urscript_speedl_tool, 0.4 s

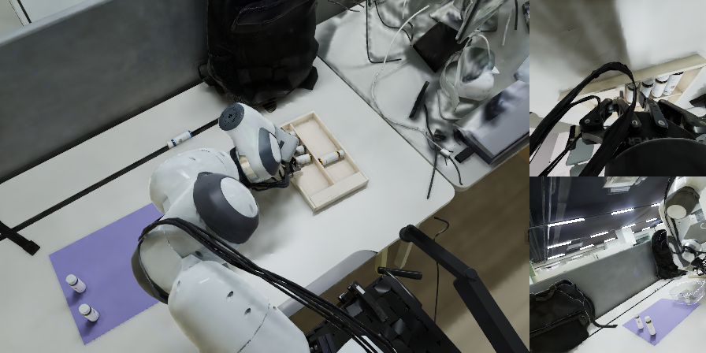R 93 1085 700, 48 85 21, -23 -12 97, 32. Camera 1117, 0 86 51, 100 0 0

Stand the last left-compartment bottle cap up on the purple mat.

speedl(in_tool([0.000, -0.001, 0.002, 0.08, -0.01, -0.06]), a=5)
rq_move(153)
